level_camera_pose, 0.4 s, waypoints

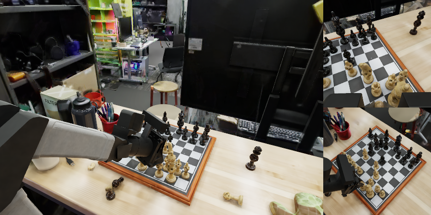R 4 470 480, 65 53 54, 64 0 -77, 13. Camera 566, 1 49 87, 100 -3 0
R501618370565553554564500423013

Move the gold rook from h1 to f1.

R502618370566552554563500422007
